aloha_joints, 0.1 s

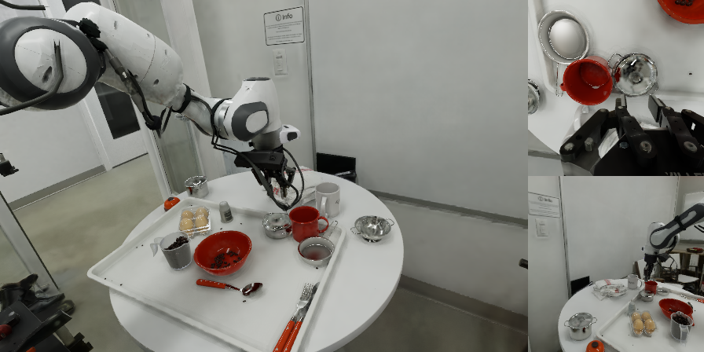R joints -4 58 -4 -71 5 133 -17, 765 -94 143, 7 -1 -100, -14 99 -2, 34. Camera 133 -521 583, 72 53 -44, 54 -83 -13
[-0.073, 1.005, -0.074, -1.237, 0.083, 2.314, -0.294, 0.40]

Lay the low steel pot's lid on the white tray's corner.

[-0.061, 1.018, -0.088, -1.232, 0.092, 2.311, -0.238, 0.40]
